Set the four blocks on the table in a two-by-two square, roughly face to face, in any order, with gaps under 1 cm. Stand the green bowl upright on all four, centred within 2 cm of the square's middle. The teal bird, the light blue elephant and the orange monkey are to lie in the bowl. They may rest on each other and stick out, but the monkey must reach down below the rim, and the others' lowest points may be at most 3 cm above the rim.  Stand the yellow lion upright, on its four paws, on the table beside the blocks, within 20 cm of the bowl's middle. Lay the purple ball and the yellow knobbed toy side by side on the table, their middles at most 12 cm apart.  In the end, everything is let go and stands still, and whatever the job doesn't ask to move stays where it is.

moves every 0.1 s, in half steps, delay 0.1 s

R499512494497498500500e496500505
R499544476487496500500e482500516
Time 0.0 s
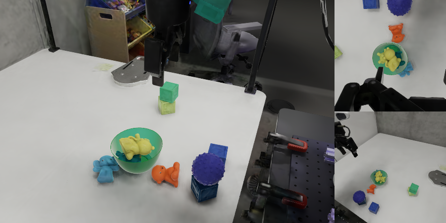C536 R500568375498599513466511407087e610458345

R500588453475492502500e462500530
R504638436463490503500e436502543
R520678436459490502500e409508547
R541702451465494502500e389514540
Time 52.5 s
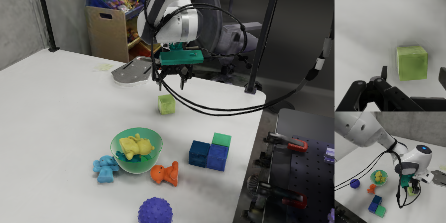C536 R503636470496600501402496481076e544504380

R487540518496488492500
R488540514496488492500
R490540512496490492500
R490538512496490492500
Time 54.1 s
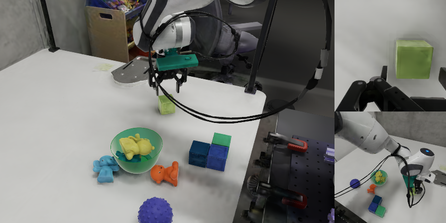C536 R500643474499600499404499473076e542513385

R498496499
R500496497
R501496496
R503496497
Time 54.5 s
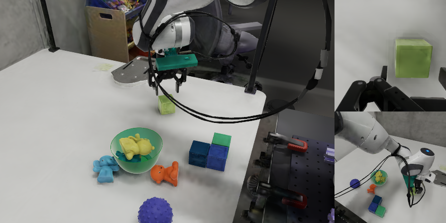C536 R500643475499600499403499474076e542513385

R501496496
R501496496
R501496496
R501496496
R500520497
R500542497
R500554497
R502562504
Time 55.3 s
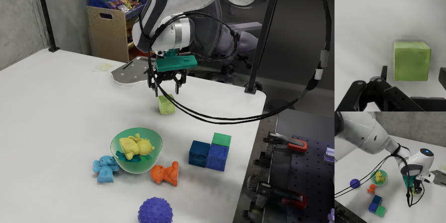C536 R500646473499600497403499474076e542514386

R500556513
R495548519507498501500
R492534522507500501500
R489524522506500502500
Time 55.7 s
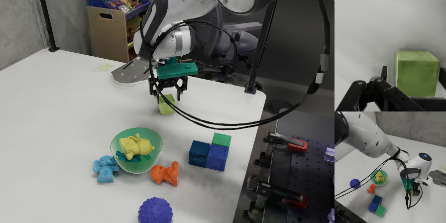C536 R501651471501600496403500474076e542517387

R489518522506500502466
R491514521506500502466
R492514519506500502469
R494514516506500502478
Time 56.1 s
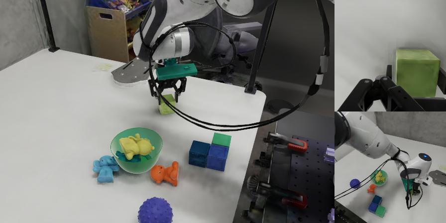C536 R500652472501600497404500474055e542518387

R496514515506500502487
R498516514506500502494
R498516514506500502494
R498514514504500501494
R498514514
R498514514
R498514514
R498514514
R498502514504500501460
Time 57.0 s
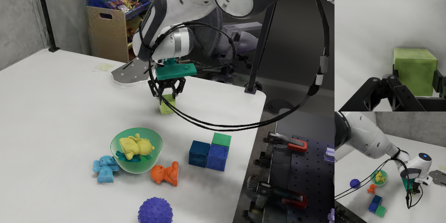C536 R500652473501600497404500474049e541518387

R498490514
R500466513
R500442513
R501446506
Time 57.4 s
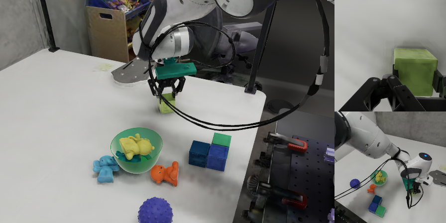C536 R500650475500600499404500474049e542518387

R503454497
R505466488
R508478484
R511482483
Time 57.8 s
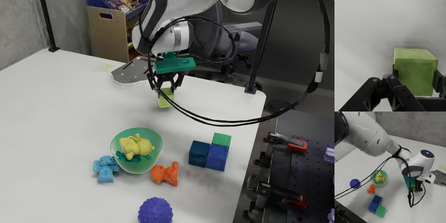C536 R498647476499600500403499474049e542516387

R513482482
R511482483
R510484485
R507488488
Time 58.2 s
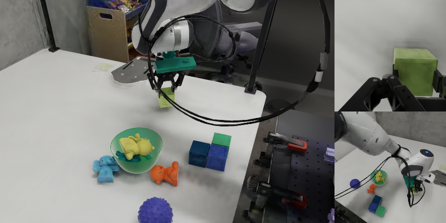C536 R499645475500600500404500474049e542515386

R505494494
hold
hold
R499504502
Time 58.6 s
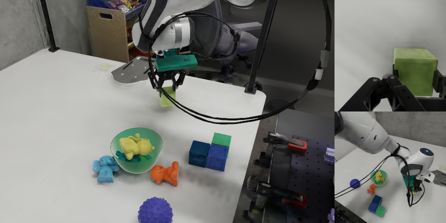C536 R500644474500600499404500474049e542513385

R497504503
R497504503
R497504503
R497504503
R497504503
R497502503
R497502503
R506504477502484501490
R515506450502468501490
R525506427502454501490
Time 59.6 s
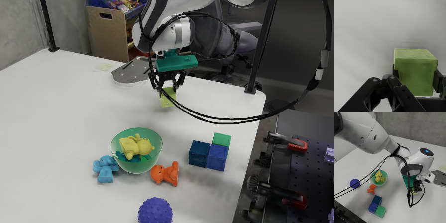C536 R501645472501600498405500469049e542512384

R530502411502448504490
R534494403502444504490
R538490401502444504490
R541486401502442504490
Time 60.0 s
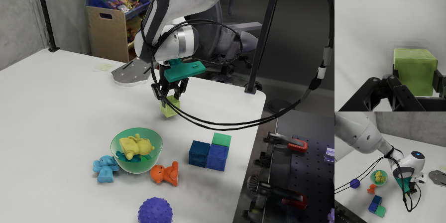C536 R504648462501600498414500448049e542508381

R542486402503442505490
R542486402503442505490
R544486404503442505490
R543486405502442504490
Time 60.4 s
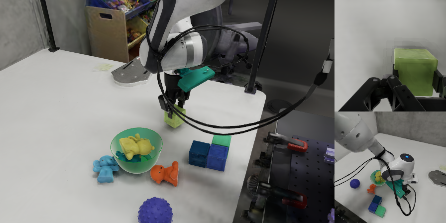C536 R509649446501600498435499424049e545500376

R543486408505444504490
R541488414505446504490
R539488426505452504490
R534488437505458504490
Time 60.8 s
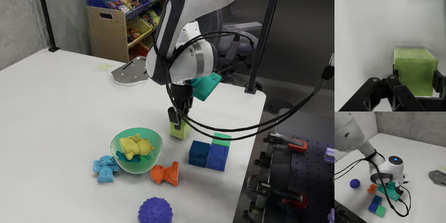C536 R512649434501600497454498411049e547495374

R526486462505472504490
R522492474505482504490
R520496483505488504490
R520500485505492504490
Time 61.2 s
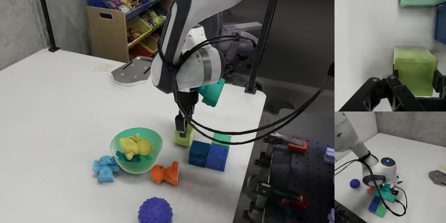C536 R515650427501600497467498406049e549492373

R519500487505494504490
R516500490505496504490
R513500490503496505490
R512500492503496505490
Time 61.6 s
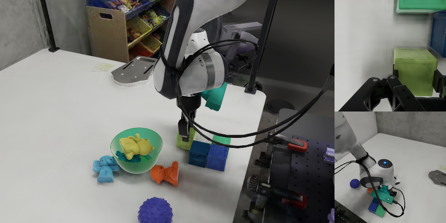C536 R517651424502600498469498405049e549491373

R512500492503498505490
R512500492
R511500493
R511500493
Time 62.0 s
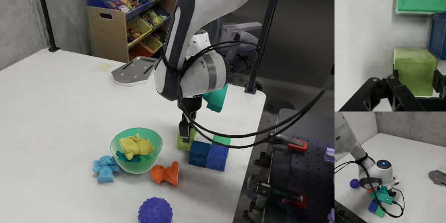C536 R517652423501600499471499404049e549491374

R512500495
R512500495
R512500495
R511500493
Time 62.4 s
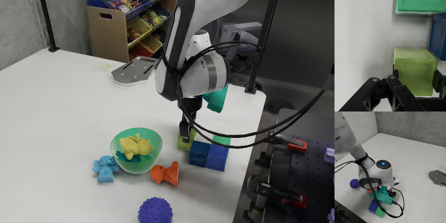C536 R517651423500600499471499404049e550491374

R511500493
R509500495
R507500498
hold
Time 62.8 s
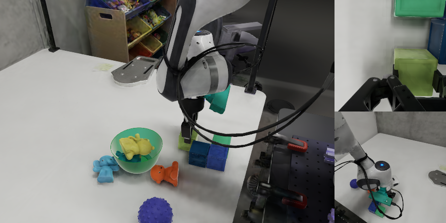C536 R519651422499600499471499404049e550491374

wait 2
R499500504
R499500504
R499500504
R499500504
R499500504
R499500504
R499500504
R499500504500500500523
R499500504500500500523
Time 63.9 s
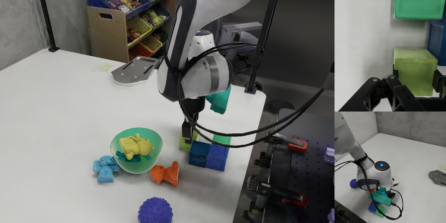C536 R519651422499600499471499404049e550490374

R499500504500500500523
R497500503500498500517
R496500499500498500508
R494500498
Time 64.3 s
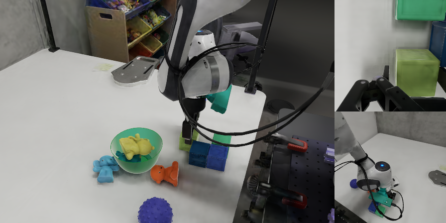C536 R519651423499600499470499405072e550490374

R494500498
R494500498
R494500498
R494500498
R496500499
hold
R489502504
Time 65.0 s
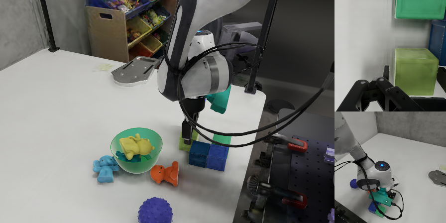C536 R519651422499600499471499404071e550491374

R482506506500500497500
R467512509499500494500
R456518513498502490500
R445524516498504490500
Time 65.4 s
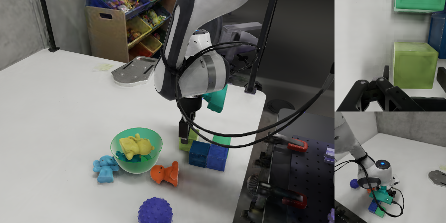C536 R515651423499600499472498404071e549491373

R439528520499504489500
R459526518501504490460
R480522515499504492460
R497518510501506493461
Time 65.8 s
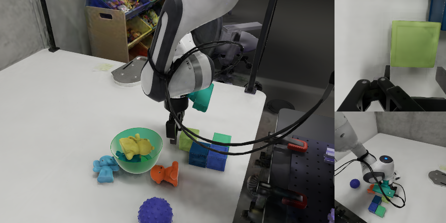C536 R507653424502600497473498404064e545496371

R504512508499506494470
R505506507501506496479
R503504505501506496489
R503504503
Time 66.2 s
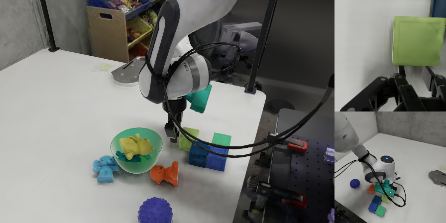C536 R507654425503600498472499404030e544497370

R502504501
hold
hold
hold
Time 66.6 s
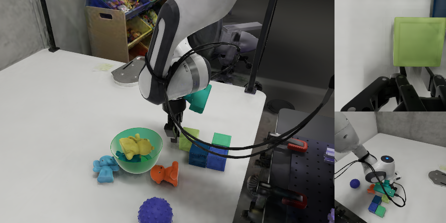C536 R507655425505600498470499404030e543498370

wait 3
R524498494
R540498489
R554498485
R546496489
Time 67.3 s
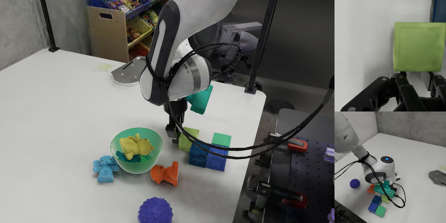C536 R510656424506600497470499405030e543498370

R542490491
R536486491501496506500
R533484488499496507500
R530482489501496508500
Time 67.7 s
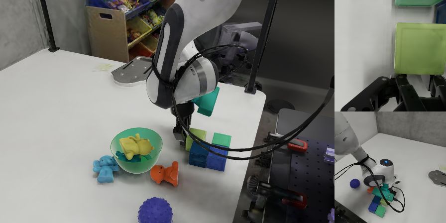C536 R515657424508600497469500405030e544498371

R526482488501498508500
R524484486501498508500
R523484485501498508500
R523484485501496508500
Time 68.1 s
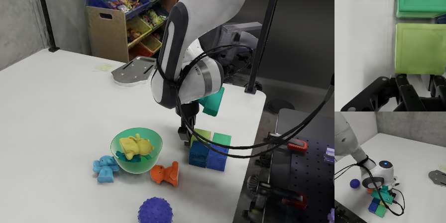C536 R519657423508600497469500405030e545496371

R517484488501496508500
R512484492501498508500
R508484494501498508500
R505484494501498508500
